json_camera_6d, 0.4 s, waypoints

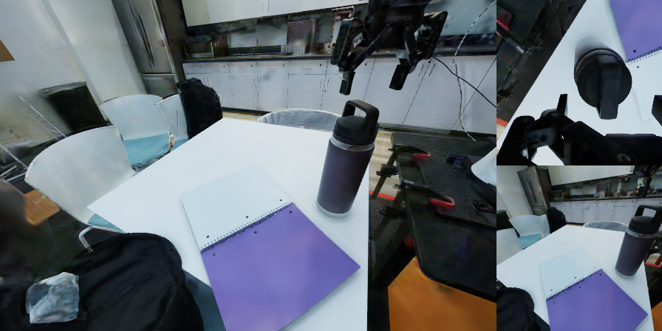R 214 -129 320, 7 80 59, -99 12 -4, 88. Camera 400, -7 -81 -59
{"arm": {"position": [0.214, -0.129, 0.320], "rotation": [0.101, 0.584, -0.805, -0.992, 0.115, -0.041], "gripper": 0.088}}

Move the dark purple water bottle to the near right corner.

{"arm": {"position": [0.215, -0.064, 0.369], "rotation": [0.105, 0.578, -0.809, -0.991, 0.127, -0.038], "gripper": 0.088}}
